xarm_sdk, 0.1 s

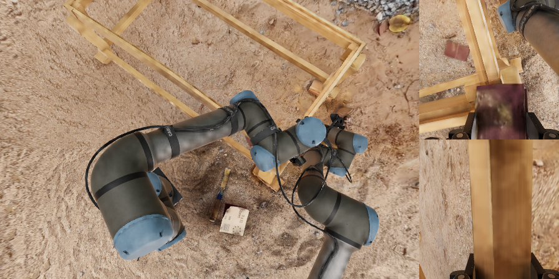R 737 120 122, -10 76 -64, 18 -62 -77, 53. L 448 60 491, 7 6 -100, -7 -100 -6, 56. Camera 69 14 1554, 19 22 -96, 76 -65 0
right.set_servo_cartesian([736.5, 119.9, 122.4, -129.8, -4.3, 10.9])
right.set_gripper_position(517)
left.set_servo_cartesian([447.7, 60.3, 491.2, -176.5, -4.0, -4.2])
left.set_gripper_position(543)

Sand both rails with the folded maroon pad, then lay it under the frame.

right.set_servo_cartesian([736.6, 119.9, 122.4, -129.8, -4.3, 10.9])
right.set_gripper_position(121)
left.set_servo_cartesian([448.9, 60.3, 482.4, -176.5, -3.9, -4.2])
left.set_gripper_position(148)
